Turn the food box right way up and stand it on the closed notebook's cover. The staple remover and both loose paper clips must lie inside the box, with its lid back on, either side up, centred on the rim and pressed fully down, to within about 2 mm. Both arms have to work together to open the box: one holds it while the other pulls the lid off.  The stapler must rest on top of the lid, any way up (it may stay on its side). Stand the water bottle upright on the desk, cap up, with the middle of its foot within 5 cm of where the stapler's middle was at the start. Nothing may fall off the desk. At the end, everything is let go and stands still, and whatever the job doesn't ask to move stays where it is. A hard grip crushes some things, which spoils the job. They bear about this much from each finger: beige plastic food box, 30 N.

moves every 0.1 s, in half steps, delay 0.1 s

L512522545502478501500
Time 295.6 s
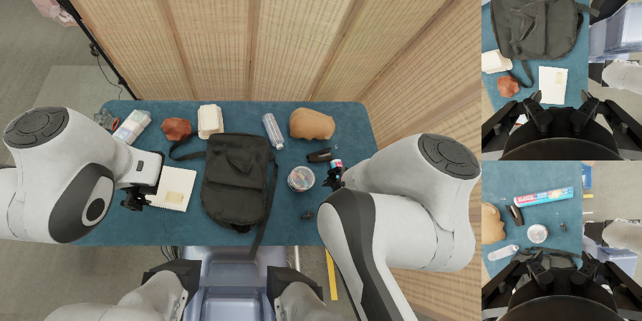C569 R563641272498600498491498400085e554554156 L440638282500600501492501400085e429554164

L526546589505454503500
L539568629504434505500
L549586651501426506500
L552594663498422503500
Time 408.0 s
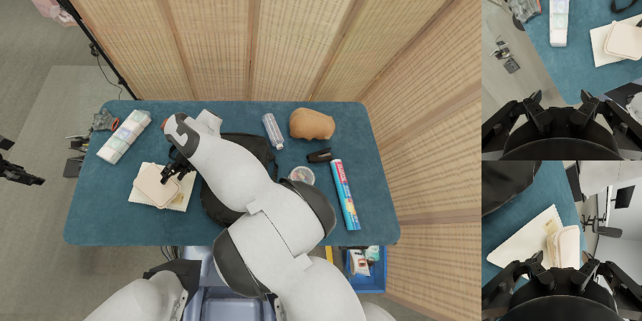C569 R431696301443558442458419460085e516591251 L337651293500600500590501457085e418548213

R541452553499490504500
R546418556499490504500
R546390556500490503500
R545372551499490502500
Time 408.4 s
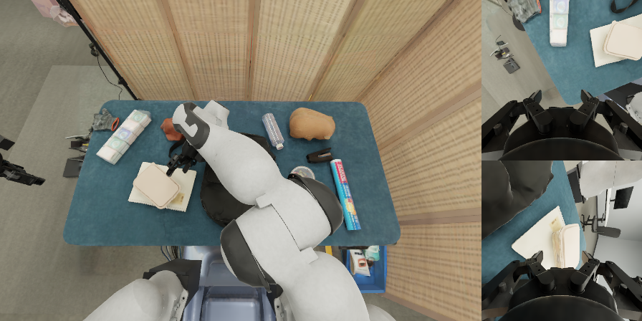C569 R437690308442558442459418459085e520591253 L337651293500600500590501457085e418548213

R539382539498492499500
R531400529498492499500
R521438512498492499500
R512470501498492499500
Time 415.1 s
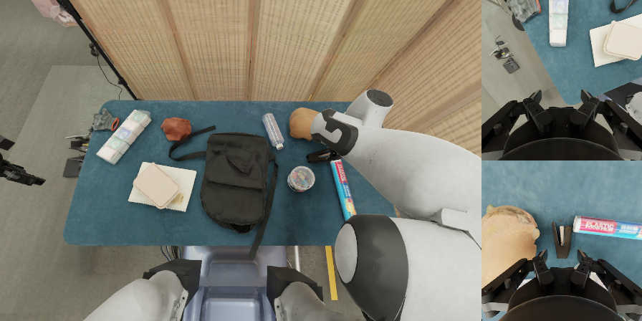C569 R593689333500600499519500402066e558563240 L338651293500600500590500457085e418548213

R509588497
R510590500
R510586502
R508572506
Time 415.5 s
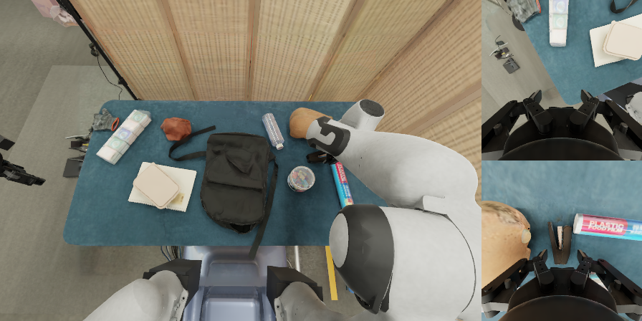C569 R593699332500600499518500402066e558567244 L338651293500600500590500457085e418548213

R506558509
R505538511
R505522513
R505512513
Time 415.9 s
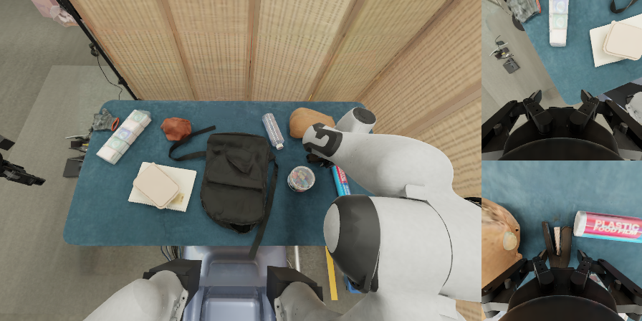C569 R593707331500600499518499402066e558570248 L338651293500600500590500457085e418548213

R507508515
R505508513
R505510513
R505510511
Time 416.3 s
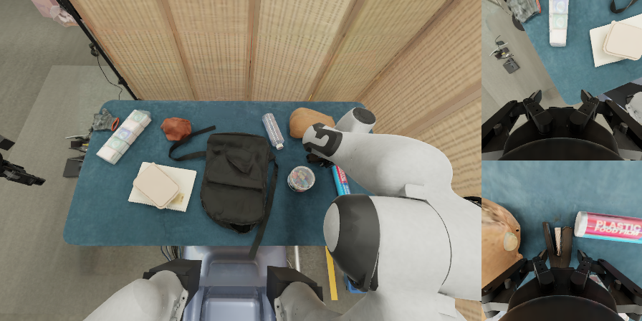C569 R593707331500600499519499402066e558570248 L338651293500600500590500457085e418548213

R504510508
R502508504
R500504503
hold
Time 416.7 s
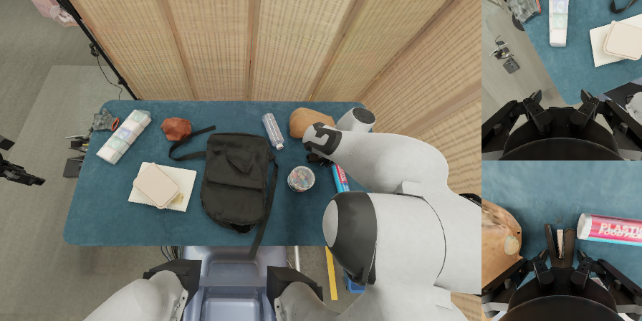C569 R594708333500600499519499402066e559572249 L338651293500600500590500457085e418548213

hold
R498496499
R500496497
R498496496
R498496496
R498496496
R498496496
R498496496
R498496496
R498496496
R498496496
R498496496
R498498496
R498498496
R499500494500500500460
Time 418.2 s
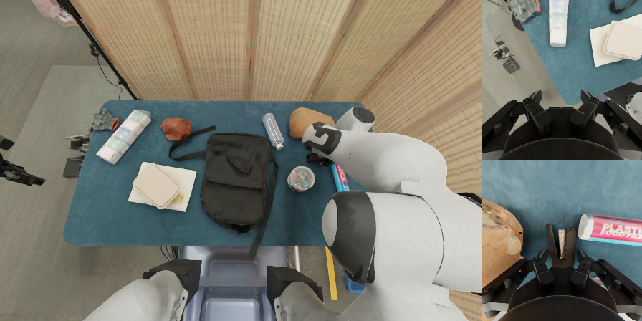C569 R594708333500600500519500402066e559572249 L338651293500600500590500457085e418548213

R499500494500500500460
R499500494500500500460
R500500497500500500460
R501500498500500500460
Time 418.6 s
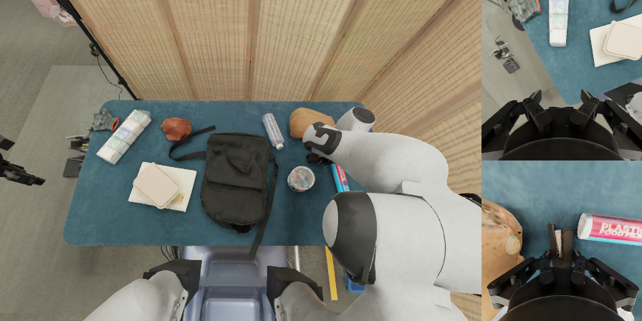C569 R594708333500600499519500402043e559572249 L338651293500600500590500457085e418548213

R500502500500498500460
R500502500500498500460
R500502500500498500460
hold
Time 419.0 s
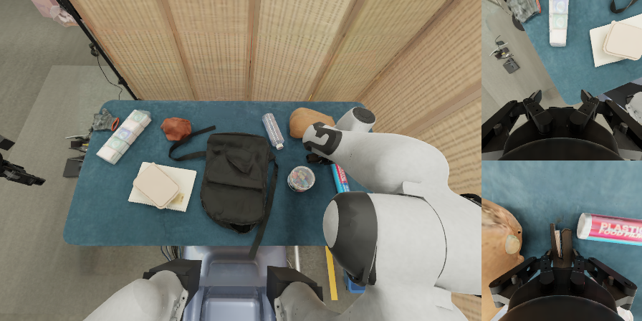C569 R594708333500600499519500402041e559571249 L338651293500600500590500457085e418548213

hold
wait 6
R496464499
R490426498
R475370494
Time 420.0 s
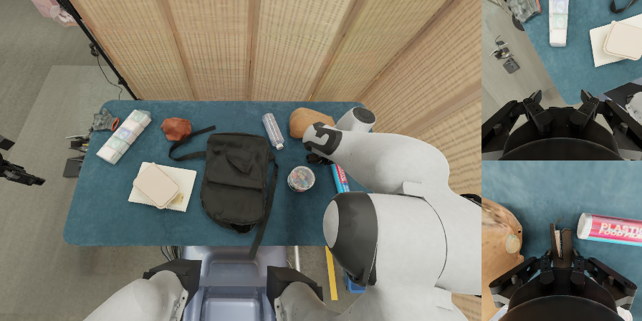C569 R594707333499600499520500402041e559570248 L338651293500600500590500457085e418548213

R464326492501496498490
R426320480501482496490
R392336466501470496490
R355386453500454497490
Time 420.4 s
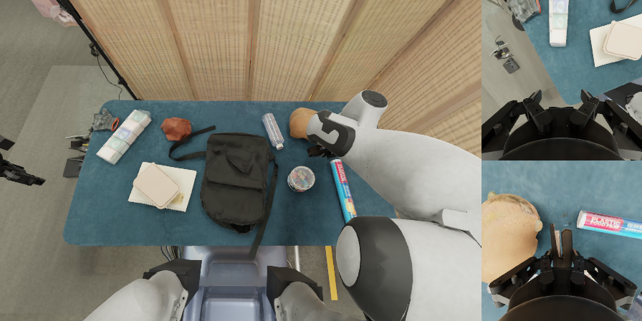C569 R587686334498600500527501404041e558562238 L338651293500600500590500457085e418548213

R334432445500444497490
R325468444498434496490
R325484447499430494490
R331488453499428494490
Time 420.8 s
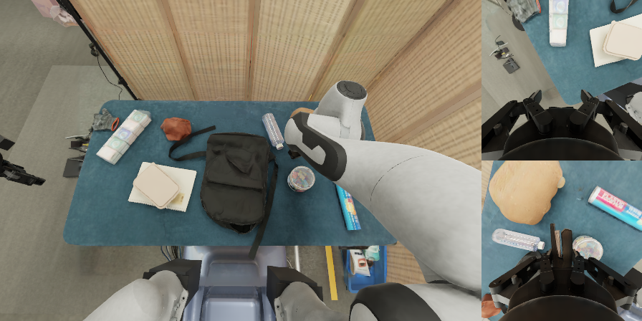C569 R560675327498600500554501416041e554554225 L338651293500600500590500457085e418548213

R334486458502428494490
R338482463503426495490
R339482466505426496490
R338482467505426496490
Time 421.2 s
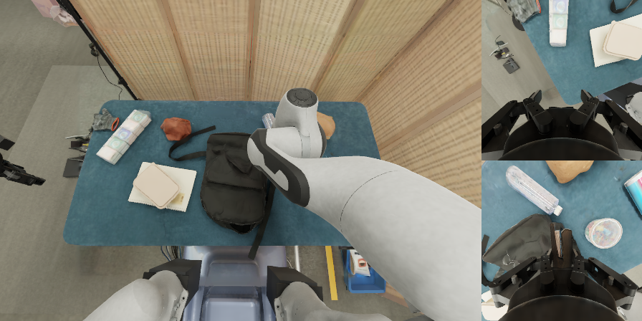C569 R531675320498600498582500442041e549552220 L338651293500600500590500457085e418548213

R336484469505428496490
R335486471505428496490
R333486477505426496490
R332486483505426496490
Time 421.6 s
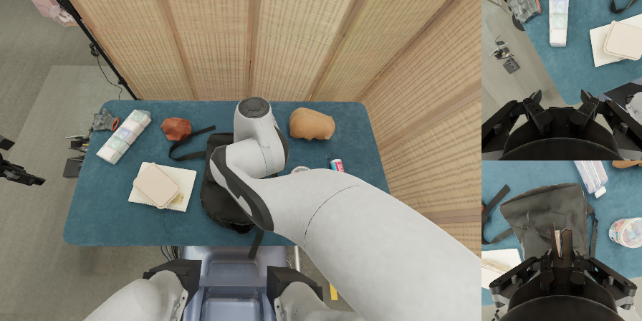C569 R504674312498600498597501477041e544552218 L338651293500600500590500457085e418548213

R330490489503426495490
R326496491503428495490
R324502494502428494490
R321506495501428496490
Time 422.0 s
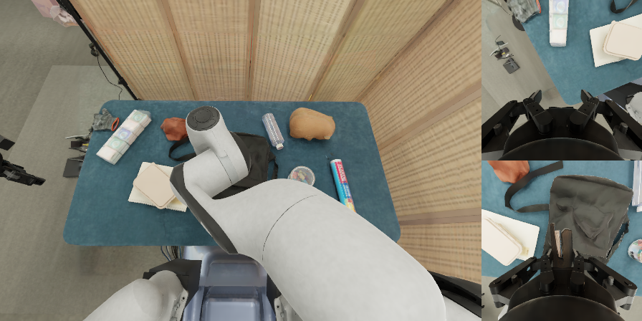C569 R477672305498600500599502516041e538554219 L338651293500600500590500457085e418548213

R317506497501426496490
R316508499501426496490
R315508500502428494490
R324516501503434495490
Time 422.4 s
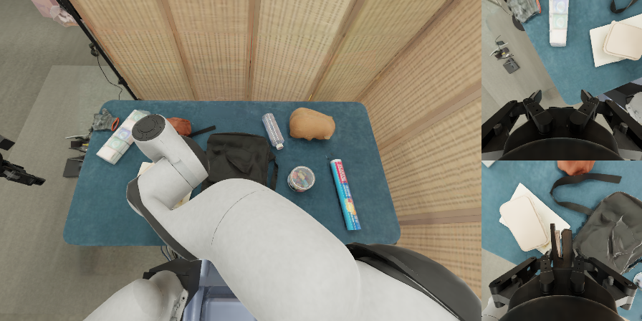C569 R450672299498600499585502553041e529559224 L338651293500600500590500457085e418548213

R333522506503440495490
R363544512502456497490
R388562517501468496490
R422568524502482494490
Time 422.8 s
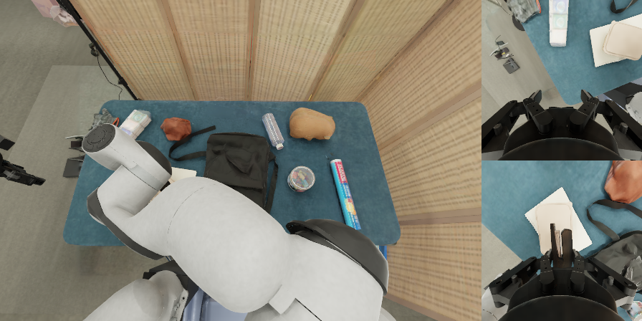C569 R427674295498600499566502576041e519567230 L338651293500600500590500457085e418548213

R447566527503492495490
R466544528503498495490
R479522527
R483504527507500497490
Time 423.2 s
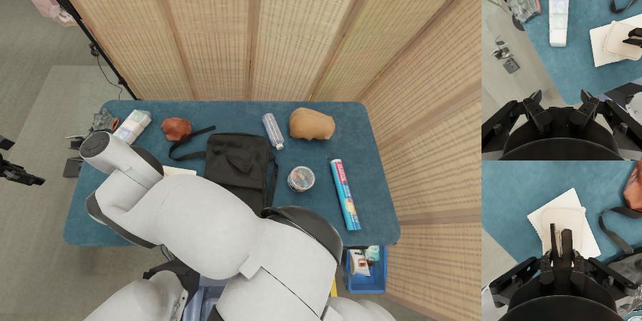C569 R421684295499600497561503579041e513575235 L338651293500600500590500457085e418548213

R486496524507500497490
R488496521507500497490
R489498519507500497490
R491502516
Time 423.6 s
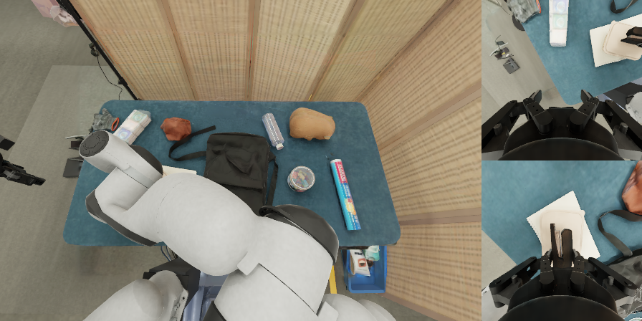C569 R420683296499600498561502579041e513576236 L338651293500600500590500457085e418548213

R495504511
R498506506
R500504503
hold
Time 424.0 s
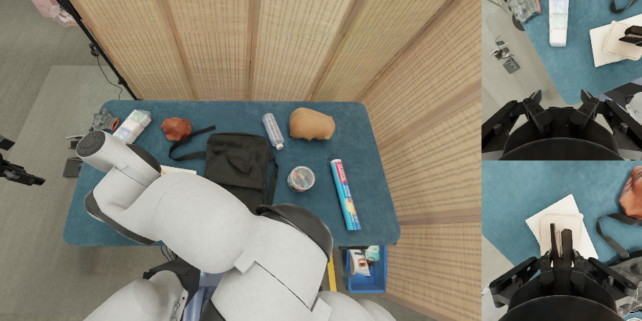C569 R418684298500600500561500580041e511577236 L338651293500600500590500457085e418548213

hold
R503496500
R503496500
R503496500
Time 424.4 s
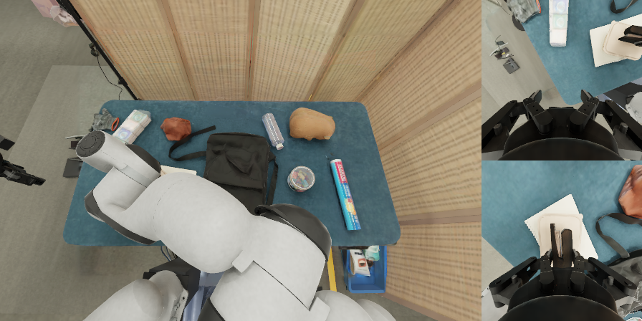C569 R418684298500600500561500579041e511578236 L338651293500600500590500457085e418548213

R503498500
R503498500
R503498500
R501498498
R501498498
R501498498
R501498498
R501498498
R501498498
R501498498
R501512498
R501526498
R501534498
R501542498
R499542502
R496540502
R492532504
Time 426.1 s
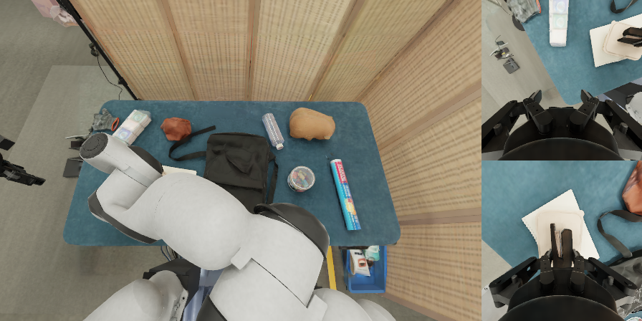C569 R420687297502600499561499579041e511579237 L338651293500600500590500457085e418548213

R489524505
R489518505
R489516505
R489514505
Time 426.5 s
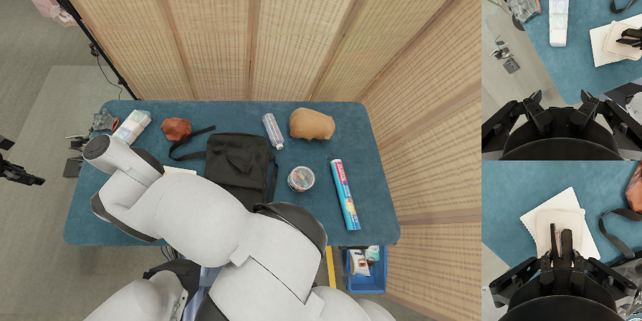C569 R420689297502600499561499579041e510579237 L338651293500600500590500457085e418548213

R492514504
R496512502
R499506502
hold
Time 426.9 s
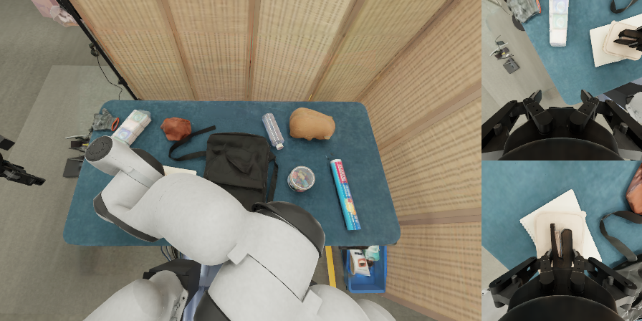C569 R419691298500600500561500579041e510580237 L338651293500600500590500457085e418548213

hold
hold
R500498500500500500525
R500498500500500500525
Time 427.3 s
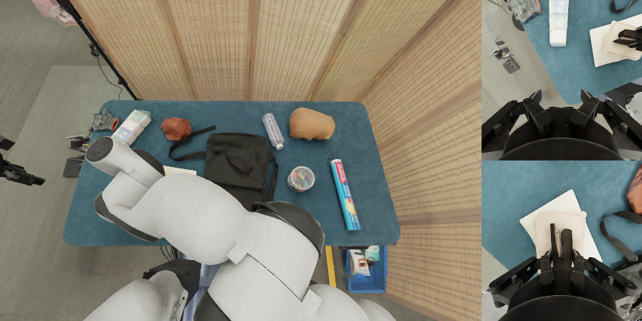C569 R419691298500600500561500579041e510580238 L338651293500600500590500457085e418548213

R500498500500500500525
R500498500500500500519
R500498500498500499511
hold
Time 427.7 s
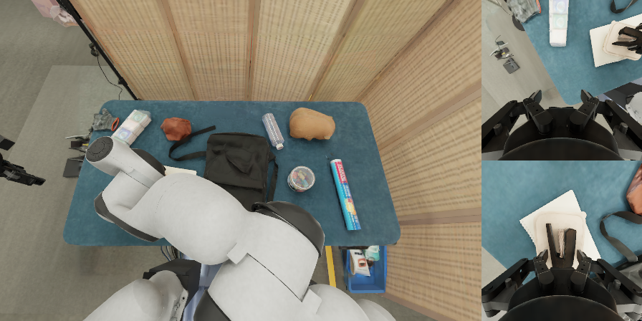C569 R418691298500600500561500579065e510580238 L338651293500600500590500457085e418548213

hold
hold
hold
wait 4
R503466500
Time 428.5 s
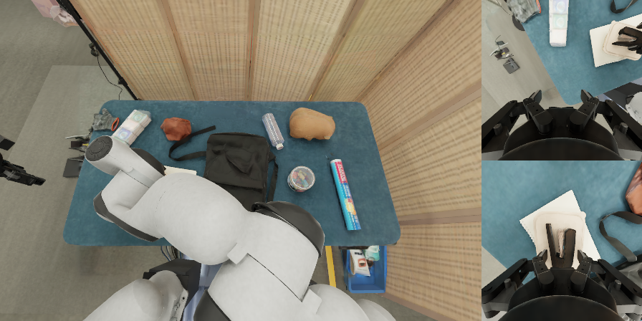C569 R419691298500600500561500579066e510580237 L338651293500600500590500457085e418548213

R503430500500502500500
R536416511499532502478
R572412519499560502478
R608436527498584503481
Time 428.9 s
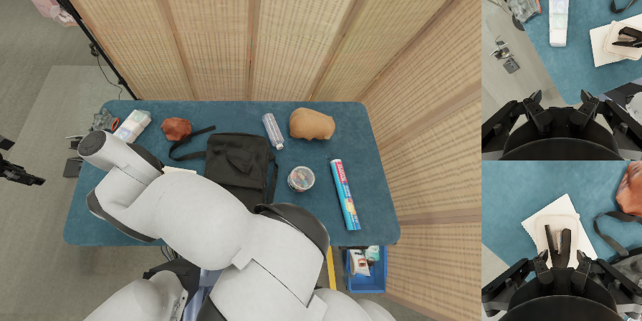C569 R420683300501600501567499574059e512577236 L338651293500600500590500457085e418548213

R633462529498596503490
R644482525496602502500
R642490521498604503500
R634492520499604504500
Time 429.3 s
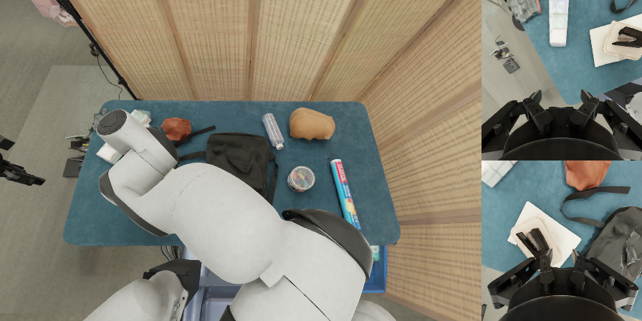C569 R437676308502600500594498535044e519570233 L338651293500600500590500457085e418548213

R630490520501606506500
R627490520501606508500
R627490520500606510500
R624492521499606512500
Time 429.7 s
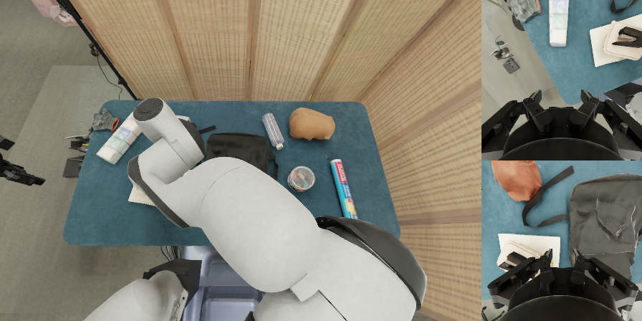C569 R457675314503600499598497481044e526564231 L338651293500600500590500457085e418548213

R624492521499606512500
R622494521500606514500
R619496522499606516500
R619498522497606518500
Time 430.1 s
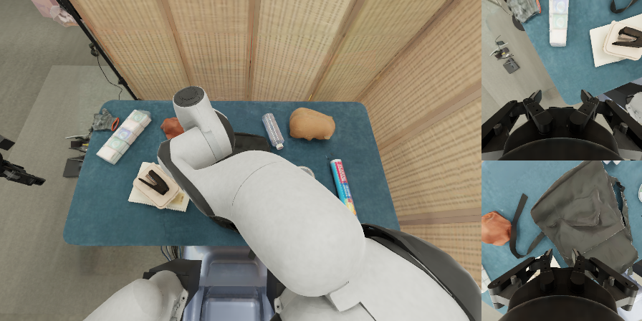C569 R475673320499600497575499433044e532560229 L338651293500600500590500457085e418548213

R618500523498606520500
R615502524497606522500
R615502524498606523500
R612504524497606525500
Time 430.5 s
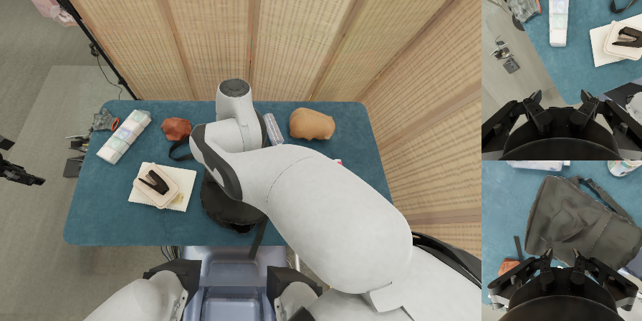C569 R493673326490599498530501405044e538558228 L338651293500600500590500457085e418548213

R610504523496606527500
R610504523498604528500
R609504525498604528500
R609506525499604529500
